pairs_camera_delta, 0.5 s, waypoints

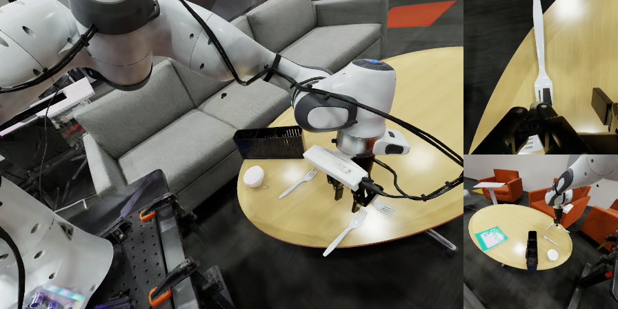R 296 123 606, 12 83 54, -47 -43 77, 48. Camera 618, -33 -72 -60

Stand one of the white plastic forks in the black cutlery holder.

position x=+17 y=+17 z=-15 rotation rx=+0.8 ry=-1.4 rz=-5.3 grip=+1
